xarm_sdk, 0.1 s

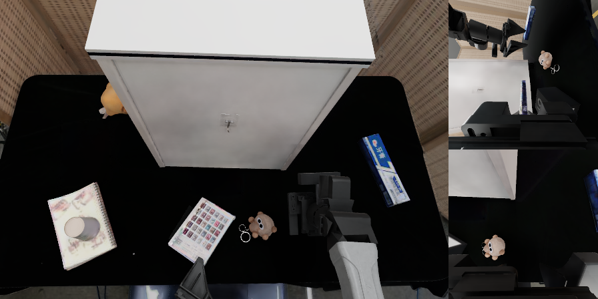R 360 -224 126, 30 5 -95, 17 -99 0, 74. L 234 42 171, 89 -40 -21, -21 6 -98, 15. Camera 239 -1 906, 36 2 -93, 13 -99 3
right.set_servo_cartesian([360.1, -224.1, 125.8, 179.9, -18.0, 9.8])
right.set_gripper_position(850)
left.set_servo_cartesian([233.7, 42.0, 170.8, -102.4, -2.0, -113.9])
left.set_gripper_position(173)

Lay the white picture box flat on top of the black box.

right.set_servo_cartesian([360.0, -224.1, 125.8, 179.9, -18.0, 9.8])
right.set_gripper_position(849)
left.set_servo_cartesian([240.0, 58.0, 157.3, -103.8, 0.2, -110.3])
left.set_gripper_position(0)
